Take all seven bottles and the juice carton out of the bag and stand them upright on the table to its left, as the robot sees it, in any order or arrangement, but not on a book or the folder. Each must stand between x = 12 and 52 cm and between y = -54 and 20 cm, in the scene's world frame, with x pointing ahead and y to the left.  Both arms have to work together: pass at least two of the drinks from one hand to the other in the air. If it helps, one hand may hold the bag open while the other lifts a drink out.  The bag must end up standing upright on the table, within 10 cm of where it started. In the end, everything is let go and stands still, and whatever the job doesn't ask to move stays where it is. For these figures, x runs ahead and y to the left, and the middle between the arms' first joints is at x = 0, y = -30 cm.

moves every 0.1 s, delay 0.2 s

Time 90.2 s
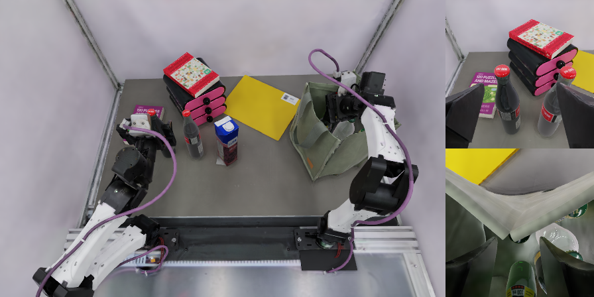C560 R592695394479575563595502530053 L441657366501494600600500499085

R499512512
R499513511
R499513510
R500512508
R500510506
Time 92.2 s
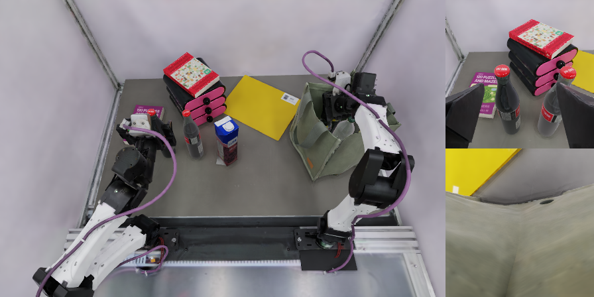C560 R591700400481575564596501527035 L441657366501494600600500499085

R501500499500499500473
R500500498499499500473
R500493498
R500485498
R500468496501500500490
R499452494503500501490
R499430491508500501490
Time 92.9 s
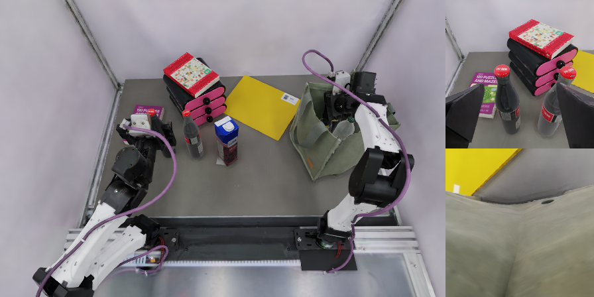C560 R591700399481577561596502528028 L441657366501494600600500499085

R499410493515500502490
R499418499517500501490
R498410495521500502490
R497425495520500502490
R495413489522499504490
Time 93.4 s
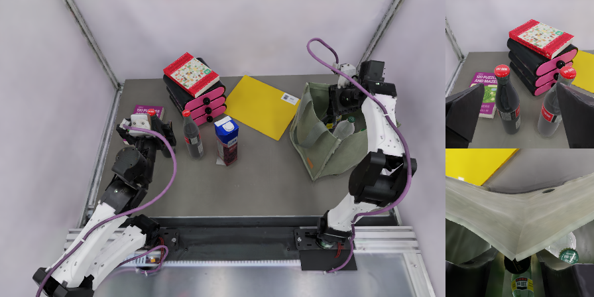C560 R591689395480579558596504527028 L441657366501494600600500499085

R495423493522499503490
R493408490525499504490
R493420494524499503490
R491408489526499504490
R491420492525499503490
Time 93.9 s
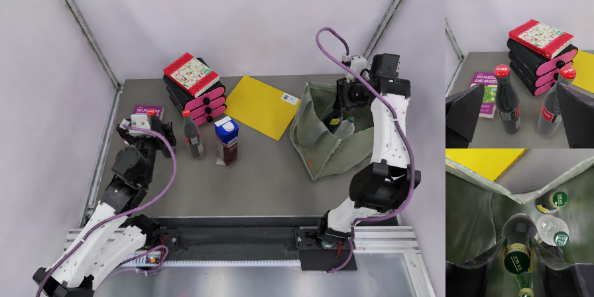C560 R592674391480574564596504526028 L441657366501494600600500499085

R490409487527499504490
R491420491525499503490
R489407486528498504490
R490419490526498503490
R487407486529498504490
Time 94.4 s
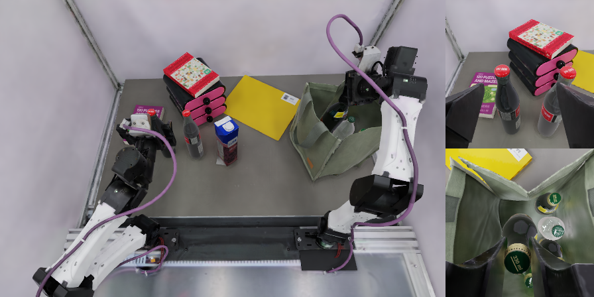C560 R591662388479568570597505525028 L441657366501494600600500499085

R487419488527497502490
R488429491525497502490
R486419487528497502490
R488427489525497502490
R484408487530498502490
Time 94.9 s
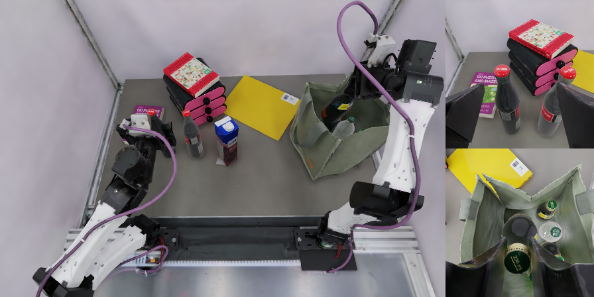C560 R590650385477561576597506524028 L441657366501494600600500499085

R485417490529497501490
R486429492526497501490
R482422491528496502490
R484429492526496502490
R476416490530496502490
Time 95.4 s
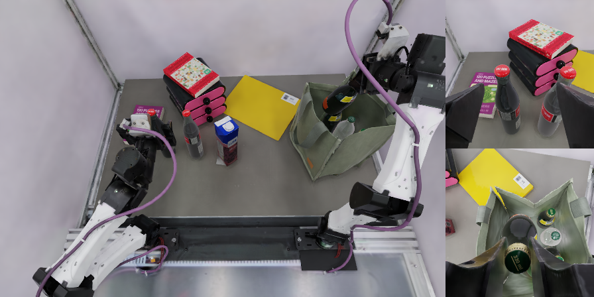C560 R588638382477553582597506523027 L441657366501494600600500499085

R478427494528496501490
R472423493529496501490
R477430494527496500490
R470425493529497499490
R465425493530498500490
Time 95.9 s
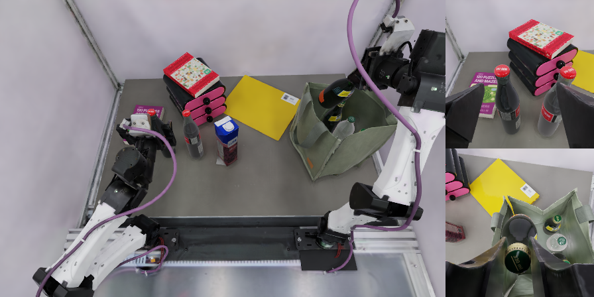C560 R583630381475546585597508524027 L441657366501494600600500499085

R471432495528499499490
R478431494528500501490
R479429495530502501490
R485429495530502500490
R486429494530501500490
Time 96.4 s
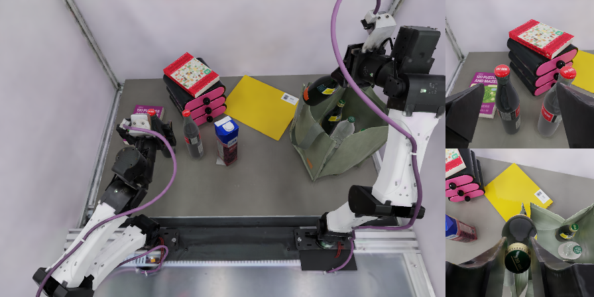C560 R572627380472545585596508528027 L441657366501494600600500499085

R479429494530500503490
R486429494530502503490
R489429494530501503490
R482428495530500505490
R474433498529500505490
